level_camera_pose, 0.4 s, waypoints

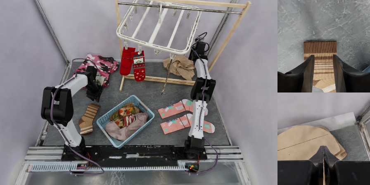R 433 766 887, 19 47 86, 98 0 -21, 0. L -265 828 519, 8 98 20, 94 -1 -34, 30. Camera 891, 2 82 57, 100 -2 0
R608692472519547586598500479000 L434707380508598520594499466030

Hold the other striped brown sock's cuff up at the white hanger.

R602690476512543589599500486000
